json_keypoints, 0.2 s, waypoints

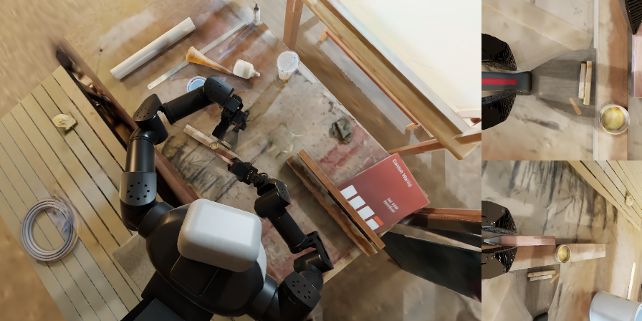R 225 167 54, -1 74 -68, 100 2 0, 15. L 396 240 29, -9 -1 -100, 0 100 -1, 30. Camera 251 -31 1166, 1 15 -99, 54 -84 -12
{"right": {"points": [226.4, 79.3, 135.3, 207.1, 167.2, 54.0, 242.5, 167.8, 53.9]}, "left": {"points": [406.6, 240.7, 148.1, 396.2, 264.8, 28.3, 396.2, 214.3, 28.8]}}

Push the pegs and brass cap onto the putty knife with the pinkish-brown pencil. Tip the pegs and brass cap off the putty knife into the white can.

{"right": {"points": [220.3, 108.9, 134.3, 208.5, 196.9, 52.9, 228.5, 197.2, 52.9]}, "left": {"points": [407.7, 274.5, 149.2, 397.6, 284.2, 29.6, 397.8, 264.2, 29.7]}}
